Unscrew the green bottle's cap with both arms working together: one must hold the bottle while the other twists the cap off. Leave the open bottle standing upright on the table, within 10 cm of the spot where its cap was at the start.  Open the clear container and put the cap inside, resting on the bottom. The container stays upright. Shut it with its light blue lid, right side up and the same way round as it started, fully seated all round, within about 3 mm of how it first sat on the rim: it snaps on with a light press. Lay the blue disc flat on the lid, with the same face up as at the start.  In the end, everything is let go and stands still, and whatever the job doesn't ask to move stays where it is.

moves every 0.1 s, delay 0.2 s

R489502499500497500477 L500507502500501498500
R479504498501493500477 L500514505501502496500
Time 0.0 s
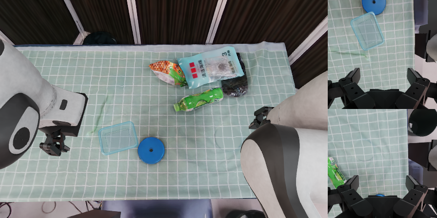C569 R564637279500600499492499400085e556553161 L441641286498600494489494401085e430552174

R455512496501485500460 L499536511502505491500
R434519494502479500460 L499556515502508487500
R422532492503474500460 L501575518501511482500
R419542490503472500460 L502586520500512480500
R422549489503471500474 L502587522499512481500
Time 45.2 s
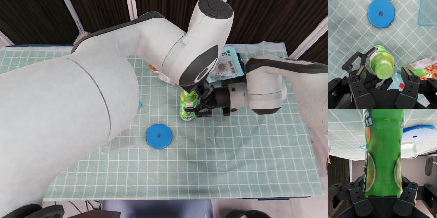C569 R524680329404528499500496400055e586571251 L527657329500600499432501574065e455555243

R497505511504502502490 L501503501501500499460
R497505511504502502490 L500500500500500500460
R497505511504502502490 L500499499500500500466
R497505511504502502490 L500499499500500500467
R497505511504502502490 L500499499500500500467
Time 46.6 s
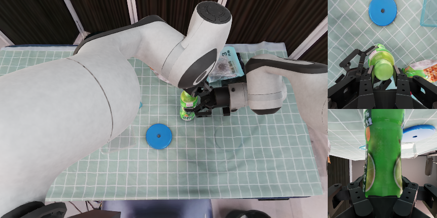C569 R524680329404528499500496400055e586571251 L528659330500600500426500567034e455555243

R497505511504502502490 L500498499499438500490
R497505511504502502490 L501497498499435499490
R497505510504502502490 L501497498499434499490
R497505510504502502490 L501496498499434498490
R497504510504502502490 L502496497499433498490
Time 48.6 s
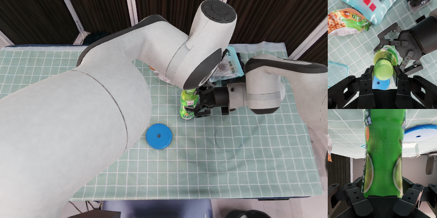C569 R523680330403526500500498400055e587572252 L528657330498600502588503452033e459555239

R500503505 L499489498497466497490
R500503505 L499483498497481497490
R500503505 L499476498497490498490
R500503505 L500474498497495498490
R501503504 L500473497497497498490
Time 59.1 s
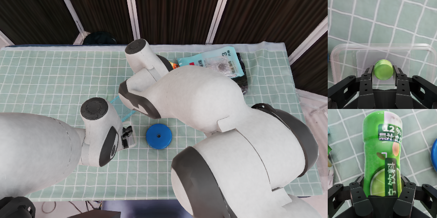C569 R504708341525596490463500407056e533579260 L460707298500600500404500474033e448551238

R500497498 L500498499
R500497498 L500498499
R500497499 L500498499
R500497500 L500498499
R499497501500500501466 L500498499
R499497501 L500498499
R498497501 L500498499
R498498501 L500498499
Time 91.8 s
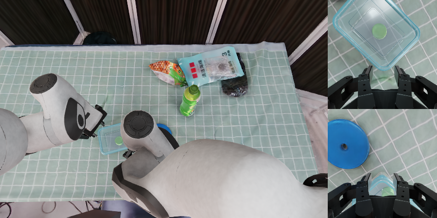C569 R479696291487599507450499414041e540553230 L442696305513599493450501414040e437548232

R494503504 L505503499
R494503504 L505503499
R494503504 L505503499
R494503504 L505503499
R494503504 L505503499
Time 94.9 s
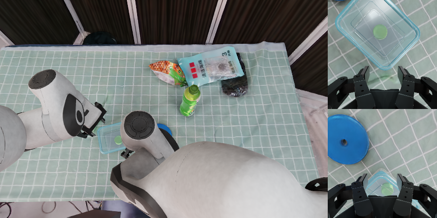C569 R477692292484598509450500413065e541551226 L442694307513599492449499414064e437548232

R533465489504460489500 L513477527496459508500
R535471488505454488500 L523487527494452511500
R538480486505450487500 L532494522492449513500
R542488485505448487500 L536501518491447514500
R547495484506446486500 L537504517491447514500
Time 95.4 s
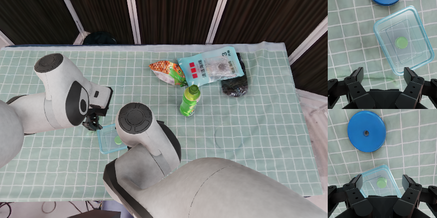C569 R479682292488599510491509401072e544548217 L451686314512599493489495401073e437547231

R551499484506446485500 L536504517492447515500
R552501484507446485500 L535503518492446515500
R552502486507446485500 L534501518492446515500
R548505487508446486500 L534499517492446515500
R546508487508446486500 L534498515493446514500
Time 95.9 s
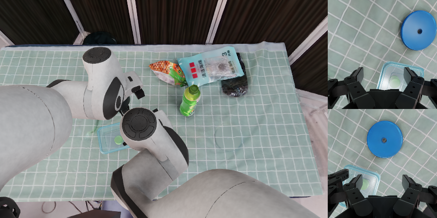C569 R487681290493599512558514420072e546546213 L473689316507599487556486418073e447551237

R541511487508447487500 L535497510493445514500
R539514487507448487500 L537497506493445513500
R536514488506454488500 L533496503494450512500
R533514490505460489500 L528495503495455510500
R529512492503471491500 L516494506496466508500
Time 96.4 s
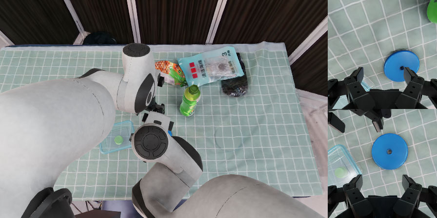C569 R494686289495598521598508483072e547546213 L494691316503598479598493479073e457555242

R526510494501479493500 L506493508497475506500
R524508495500488494500 L495491512498484505500
R522506496499493496500 L489490513499490503500
R522505496499497496500 L487489514500494503500
R521504496499498497500 L486489513500495502500
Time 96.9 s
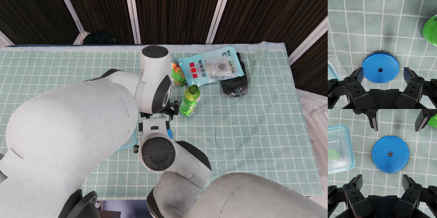C569 R497688288495597524599503511072e547546214 L502692314503597476600498507073e461557243

R522504496499499497500 L486489513500496502500
R522504496499499497500 L486490513500496502500
R520503496499500497500 L487490512500497502500
R514501496 L489493509
R507498497 L493496504
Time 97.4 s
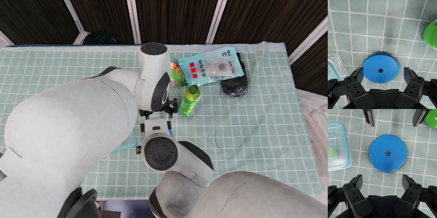C569 R499690287496597523599502512072e548546214 L501691315504597476599499510073e461557243

R502496498 L496498500
R500495499 L498499498
R500495500 L499499498
R500495499 L500499498
R500497499 L501499498
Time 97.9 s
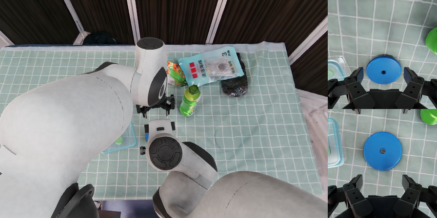C569 R502690287497597522599501512072e548546214 L498690318503597476599500512073e461557243

R500498498 L501499498
L501499498
L501499498
hold
hold
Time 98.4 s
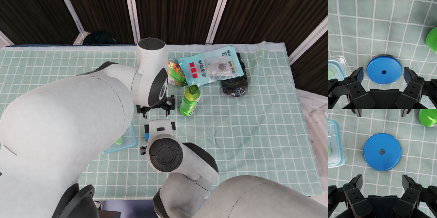C569 R502689287497597523599500512072e548546212 L499690317502597476599501511073e461557243

hold
hold
hold
hold
hold
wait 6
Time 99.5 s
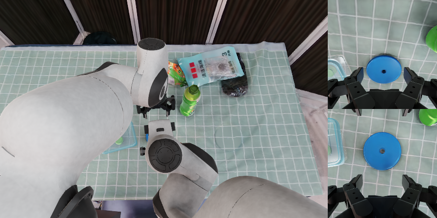C569 R502689286497597523599500512072e548546212 L499690317502597476599501511073e460557243

hold
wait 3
R500505500 L500504501
R500509500 L500509501
R500521500 L501520501
R500532500 L501531500
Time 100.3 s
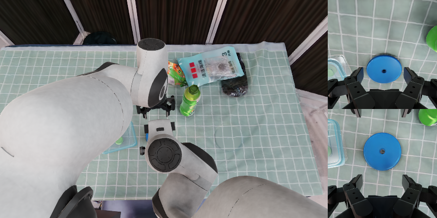C569 R502689286497597523599500511072e548546213 L499690317502597476599501511073e461557243

R501543502 L502541501
R500550503497499503500 L503548502
R498548504496499503505 L504547504
R496545503496499503505 L505543505
R494535502497498502500 L505534506
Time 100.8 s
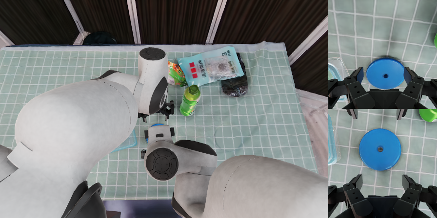C569 R504698286500597526599498510073e547549223 L498699315500597477599503511073e463559245

R493527502498498502500 L506527507499500497500
R495520502498498502500 L506520507499500496500
R496515503498498502500 L507517506499500496500
R498513503498498502500 L507515506499500496500
R499513503498498502500 L506515505499500497500
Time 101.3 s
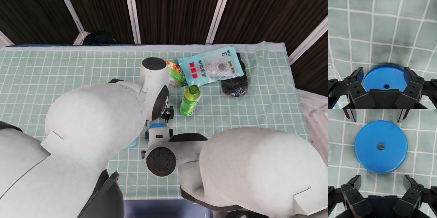C569 R502706287500597524599498510077e545554234 L498706314500597477599503512073e466563248

R500512501498498502500 L505515505499500497500
R500511499498498502500 L505514505499500497500
R499511498498498502500 L505514505499500497500
R499510498498498502500 L505513505499500497500
R499509498498498502500 L505512506499500497500
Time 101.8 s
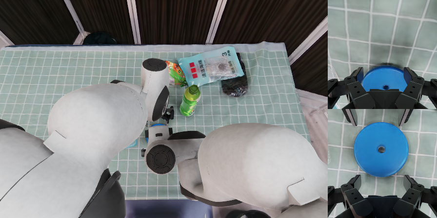C569 R502707288500597525599498510077e544555236 L498707314500597477599503512073e466563249

R499508498498498502500 L505512506499500497500
R500507499 L504511506
R499504500 L503509506
L503505505
R499498501 L503501503
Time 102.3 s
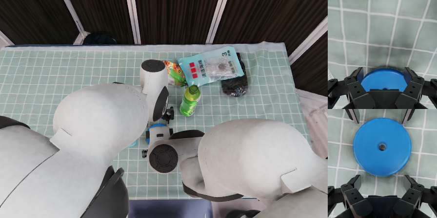C569 R502710287498597523599500512077e544556238 L499709314502597477599501512073e467564250

R499497500 L502498501
R500497500 L501497500
R501497499 L500498499
R501497499501500500490 L499498498500500500494
R501497499501500500490 L499498498499500500494
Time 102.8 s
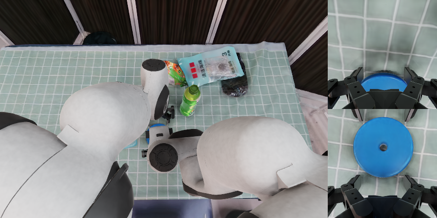C569 R502710288497597522599500512077e544557239 L500710316502597477599501511073e468566251

R501497500500500500483 L499498498499500500487
R501497500500500500492 L498498497499500500492
R502497500500500500488 L498498497499500500488
R502498499500500499495 L499499497500500500494
R502498499500500499490 L500499496500500500490
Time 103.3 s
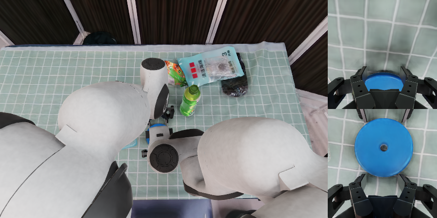C569 R501709288496597523599501512059e544556238 L500709316503597477599500512059e468566251

R500498499500500499495 L502499495500501500494
R500498499500500499490 L502499495500501500490
R499499499499500500495 L501498493500501500495
R499499499499500500491 L501498493500501500491
R499499500 L499496491
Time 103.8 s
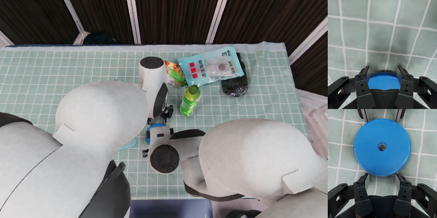C569 R502709288497597524599500512046e544556237 L499709317503597477599500512046e467565251

L498496491
R498499500 L498497489
R498498500 L498496489
R498497500 L498495489
R498494501 L498492489
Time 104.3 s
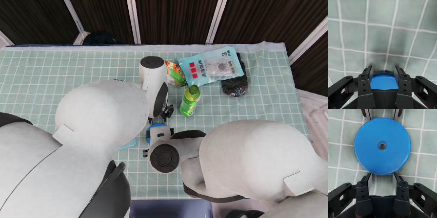C569 R502709287497597523599500511040e544555237 L500708318503597478599499512040e467565251

R498491501 L498489489
R498486501 L498483488
R499480503 L498478488
R502475504 L498472487
R504471506503499499500 L497469485
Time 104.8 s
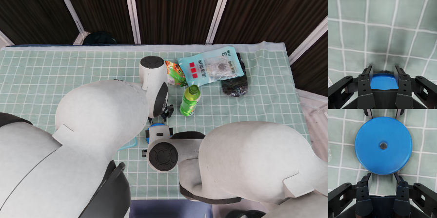C569 R501708287497598521599501511040e544555236 L500708318503597478599499512040e467565251

R506473506503499498500 L495471484498500502500
R507476506503499498500 L494476483498500503500
R506482506503498498500 L492482482498500503500
R506487506503499499500 L492487482498500504500
R506490506 L492490482498500504500
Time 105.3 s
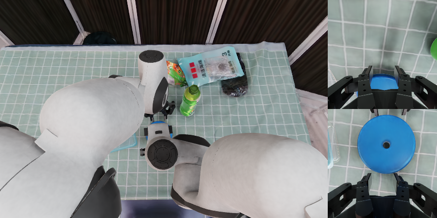C569 R500703287496598521599501511040e546552231 L501702319506597478599497512040e465562249

R505492506 L492492482498500504500
R505492506 L492491483498500504500
R505492507 L492491483498500504500
R504492507 L494491484498499503500
R503492507 L497492487
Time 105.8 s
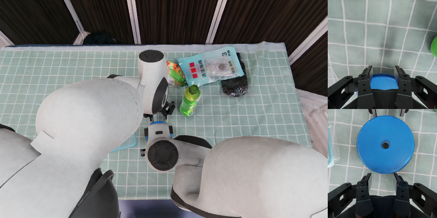C569 R501702287497598521599501511040e547551229 L500701318504597478599498511040e464562248

R500493506 L499495489
R499494507 L499499490
R499496508 L499502491
R500496508 L500502491
R500496509 L500502492
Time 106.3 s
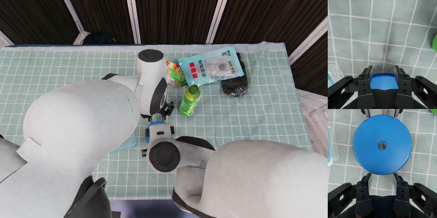C569 R502701286497598522599501511040e547551228 L499698316504598478599499512040e463560246

R500496509 L500502492
R500496509 L500502492
R500496509 L500502492
R500496509 L500502492
R500496509 L500502492
R500496509 L500502492
R500496509 L500502492
R498492509 L498500492
R496487508 L497497492
R492476508 L493487491498501501500
R488465508 L489478491
R481457507502501499500 L483470490498502501500
R476452506503501499500 L478466489498502500500
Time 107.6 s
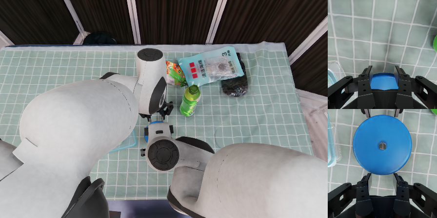C569 R501699286497598521599501511040e547550225 L498697316503598478599500511040e462559245

R467459504503502499500 L470472487498503500500
R460468503503503500500 L463480486498504500500
R453481503502504501500 L457490486498505500500
R448491504501505501500 L453498486498506500500
R458498505500505502500 L463501488498506499500
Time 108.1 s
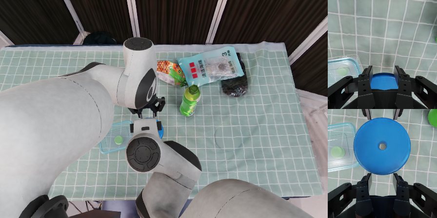C569 R491686286499597523600499510040e546546211 L489686316501598478600501510040e455554240

R457504507499505501500 L462502489498506499500
R455508508498506501500 L461502491499506499500
R462511509497506501500 L467501492499506499500
R459512509497506501500 L464501492499506499500
R459513509497505501500 L464500493500506498500
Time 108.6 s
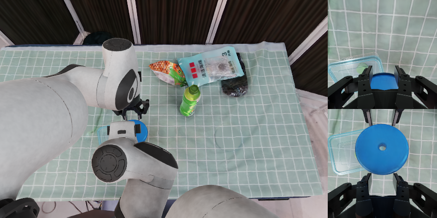C569 R476681284499597526600499506040e544547212 L475686314500597477600502506040e449551237

R462513509498505501500 L467500493500506498500
R466517509498505501500 L470503493500505498500
R471520509498505500500 L475506493500505498500
R479520510498504500500 L482507493500504498500
R486523510498503500500 L488510494500504499500
